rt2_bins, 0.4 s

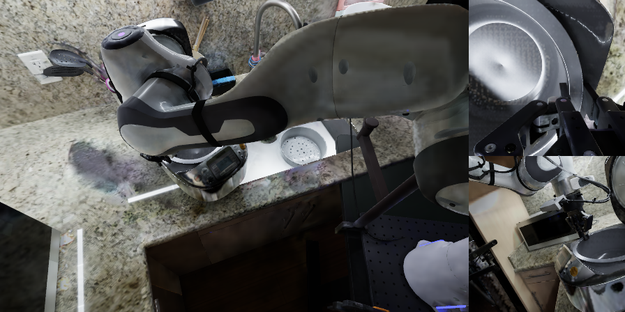R 720 -181 315, 0 0 -100, 42 91 0, 16. Camera 503 154 876, 7 -54 -84, -99 -13 0

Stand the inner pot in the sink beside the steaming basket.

0 126 129 129 127 129 130 255
